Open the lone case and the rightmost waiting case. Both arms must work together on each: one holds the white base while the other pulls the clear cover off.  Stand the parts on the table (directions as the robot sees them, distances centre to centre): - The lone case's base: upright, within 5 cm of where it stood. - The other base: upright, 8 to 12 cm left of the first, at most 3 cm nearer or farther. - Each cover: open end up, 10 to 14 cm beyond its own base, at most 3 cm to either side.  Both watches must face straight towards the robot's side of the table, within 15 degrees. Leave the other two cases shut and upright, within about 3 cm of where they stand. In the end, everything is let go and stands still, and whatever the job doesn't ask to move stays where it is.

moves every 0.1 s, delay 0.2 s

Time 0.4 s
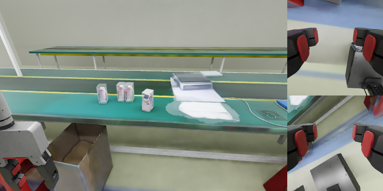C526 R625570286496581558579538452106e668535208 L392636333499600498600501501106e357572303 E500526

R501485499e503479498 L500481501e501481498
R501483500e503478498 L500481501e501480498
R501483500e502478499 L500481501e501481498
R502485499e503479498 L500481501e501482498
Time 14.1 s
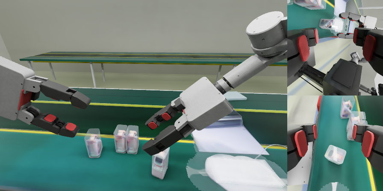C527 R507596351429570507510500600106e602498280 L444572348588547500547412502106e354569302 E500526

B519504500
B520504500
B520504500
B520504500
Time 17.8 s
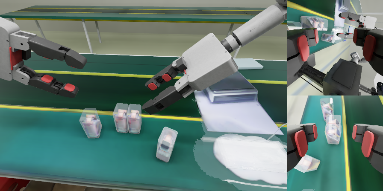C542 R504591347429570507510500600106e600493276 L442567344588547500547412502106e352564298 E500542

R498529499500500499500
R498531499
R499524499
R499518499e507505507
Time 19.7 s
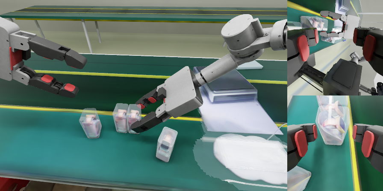C542 R490622347429570508510499600091e594503289 L442567344588547500547412502106e352564298 E500542

R498501501500500500460
R500500500500500500460
R500500500500500500460
R500499500500500500460
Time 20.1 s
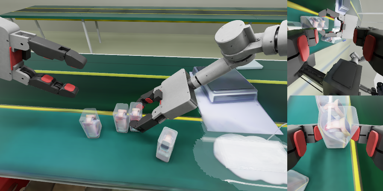C542 R488624348430570508510499599054e594505291 L442567344588547500547412502106e352564298 E500542

R500499500500500500460
R500500500500500500460
hold
R500497500
R500494501
R502494503
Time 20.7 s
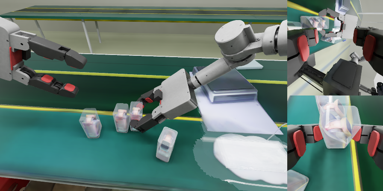C542 R488624348430570508510499599051e594505291 L442567344588547500547412502106e352564298 E500542

R503494506501499500490
R504497509501498500490
R504499511501498499490
R504501509501498499490
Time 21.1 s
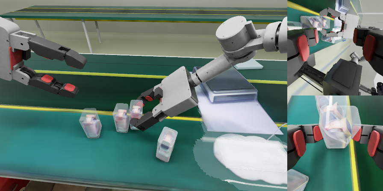C542 R489622349429570508509499600051e594505290 L442567344588547500547412502106e352564298 E500542

R504501508e509508508
R502505504501499500490e509508507
R501508503
R500507502
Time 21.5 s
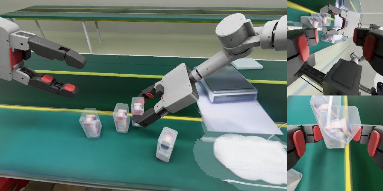C542 R490621353430571507507497600051e595507293 L442567344588547500547412502106e352564298 E500542

R500506501
R500503500500500500540
R500501500500500500540
R500500500500500500540
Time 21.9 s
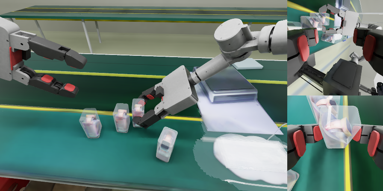C542 R491625354430571507506496600051e596509295 L442567344588547500547412502106e352564298 E500542

R500500500500500500522
R500500499500500500534
R500499500500500500507
hold
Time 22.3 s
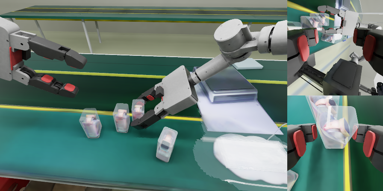C542 R491625354430571507506496600104e597509295 L442567344588547500547412502106e352564298 E500542

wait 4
R501501500500500504500
R501501500500499508500e531515512
R503502500501499515500e551532518
R505503501501499520500
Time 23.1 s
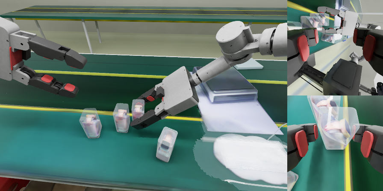C542 R490625354427568507506496600106e601513297 L442567344588547500547412502106e352564298 E500542

R505502501500499524500
R507506501499499527500
R509505502499499527500
R508505501499499526500
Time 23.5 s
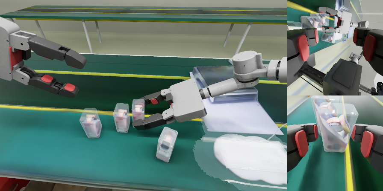C542 R492625354412547506505496600106e621530304 L442567344588547500547412502106e352564298 E500542

R506507500499500520500
R505504501500500514500
R501502498499499508460
R500502498499499503460
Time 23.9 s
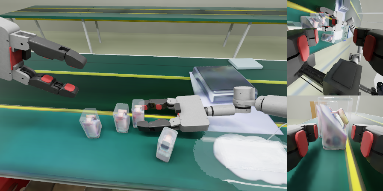C542 R495628355401513504504499600106e631567306 L442567344588547500547412502106e352564298 E500542

R500500499500500501460
R500500499500500500460
R500500500500500500460
R500500500500500500460
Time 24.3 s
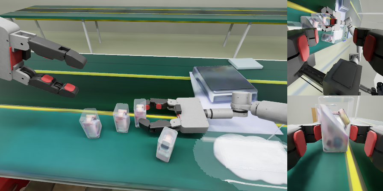C542 R495628355400506503503499600058e628574306 L442567344588547500547412502106e352564298 E500542

R500500500500500500460
R500499500500500500460
R500500500500500500460
hold
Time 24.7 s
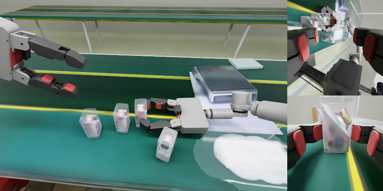C542 R495628355400506503503499600053e629574306 L442567344588547500547412502106e352563298 E500542

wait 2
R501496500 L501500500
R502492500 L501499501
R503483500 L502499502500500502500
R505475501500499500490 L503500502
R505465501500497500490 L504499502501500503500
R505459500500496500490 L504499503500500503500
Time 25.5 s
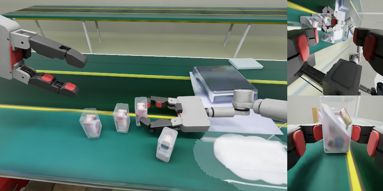C542 R496623354400506503503499600053e630570306 L443566344588548500548412501106e353562299 E500542

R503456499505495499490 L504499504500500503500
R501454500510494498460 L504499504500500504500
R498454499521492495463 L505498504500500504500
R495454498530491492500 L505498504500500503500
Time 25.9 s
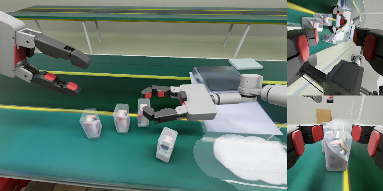C542 R501608356400506499499497600048e634560307 L447566348586551499551414501106e357559303 E500542

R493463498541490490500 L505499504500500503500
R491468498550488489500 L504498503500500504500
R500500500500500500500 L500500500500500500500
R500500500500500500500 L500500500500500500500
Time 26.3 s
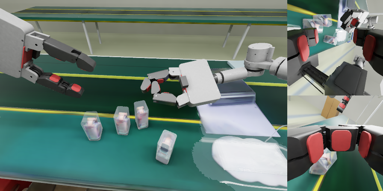C543 R496594353403522490480448583000e628545306 L446571347583555501555417502106e357561301 E500542

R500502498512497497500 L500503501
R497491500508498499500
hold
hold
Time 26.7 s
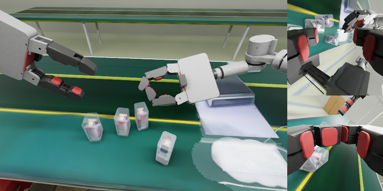C542 R493588355404525490477440577001e626535307 L444568349582557501557418502106e356556303 E500542

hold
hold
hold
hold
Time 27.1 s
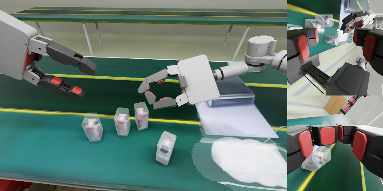C542 R493589355404525490477441577001e626535308 L444568349582557501557418502106e356556303 E500542

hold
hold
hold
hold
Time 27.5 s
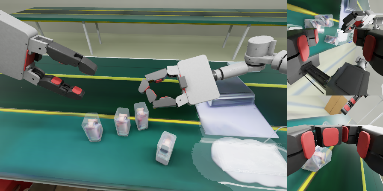C542 R493589355404525490476441577000e626535308 L444568349582557501557418502106e356556303 E500542

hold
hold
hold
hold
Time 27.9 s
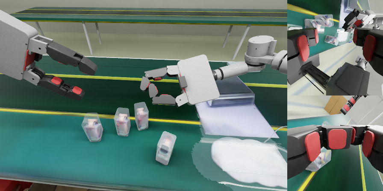C542 R493589355404525490477441577001e626535308 L444568349582557501557418502106e356556303 E500542

hold
hold
hold
hold
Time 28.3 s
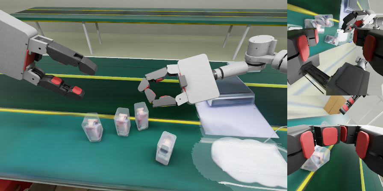C542 R493588356404525491477441577001e626535307 L444568349582557501557418502106e356556303 E500542

hold
hold
hold
hold
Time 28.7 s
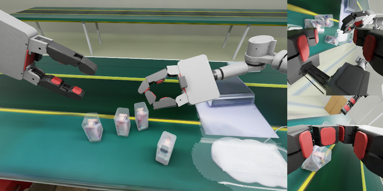C542 R493589355404525490476441577001e626535307 L444568349582557501557418502106e356556303 E500542

hold
hold
hold
hold
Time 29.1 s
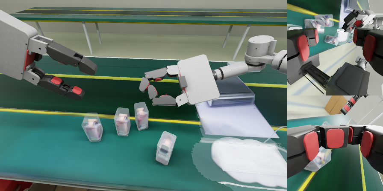C542 R493589355404525490476441577000e626535307 L444568349582557501557418502106e356556303 E500542

hold
hold
hold
hold
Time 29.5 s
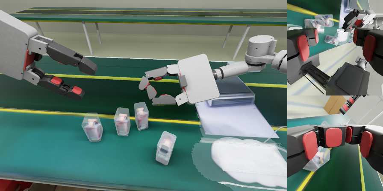C542 R493589356404525490477441577001e626535307 L444568349582557501557418502106e356556303 E500542

hold
hold
hold
hold
